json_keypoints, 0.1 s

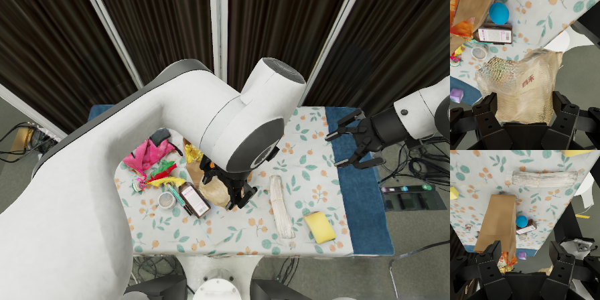R 445 -301 336, -13 63 -77, -98 -19 0, 63. L 322 -11 341, -33 30 -89, -68 -73 1, 69. Camera 189 -44 900, 40 4 -92, 5 -100 -2
{"right": {"points": [460.1, -376.7, 427.7, 485.6, -292.9, 335.8, 404.2, -308.9, 336.0]}, "left": {"points": [362.0, -47.9, 448.6, 291.8, -43.7, 341.8, 352.2, 20.9, 341.2]}}

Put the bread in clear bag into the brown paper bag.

{"right": {"points": [454.1, -413.2, 428.8, 479.6, -329.8, 336.5, 398.2, -346.0, 336.8]}, "left": {"points": [367.9, -70.8, 469.3, 294.8, -55.1, 365.5, 361.1, 3.7, 365.5]}}
